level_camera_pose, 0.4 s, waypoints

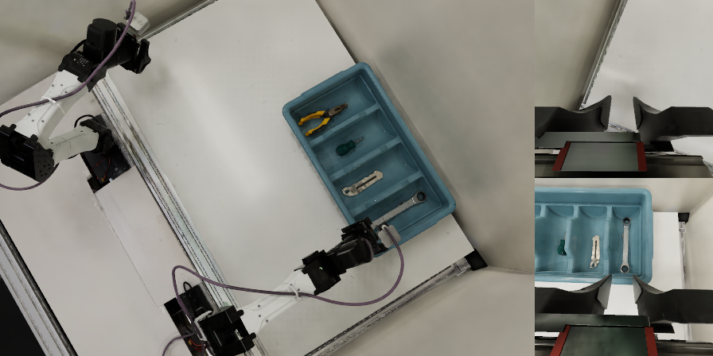R 275 1173 -5, 71 56 43, 52 0 -85, 42. L -362 1196 508, 41 72 56, 81 -1 -58, 47. Camera 1340, 0 99 12, 100 0 0
R569793249571556543552500415042 L409799377541572556581499442047

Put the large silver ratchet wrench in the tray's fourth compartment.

R567795247570559540550499414043 L409799377540572557582500442046
